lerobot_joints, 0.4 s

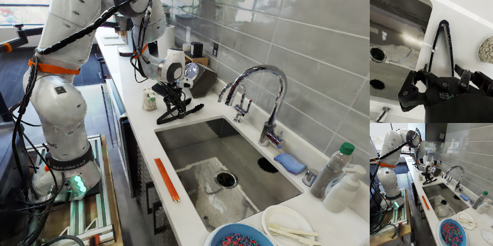R joints 21 27 11 -126 -12 153 20, 461 307 193, 0 0 -100, -37 93 0, 86. Camera 125 -607 806, 33 75 -57, 93 -37 5
{"j1.pos": 21.2, "j2.pos": 27.4, "j3.pos": 11.4, "j4.pos": -125.6, "j5.pos": -12.2, "j6.pos": 152.9, "j7.pos": 19.9, "grip.pos": 98}

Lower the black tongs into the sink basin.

{"j1.pos": 21.3, "j2.pos": 27.2, "j3.pos": 11.2, "j4.pos": -126.0, "j5.pos": -12.4, "j6.pos": 153.3, "j7.pos": 20.1, "grip.pos": 30}
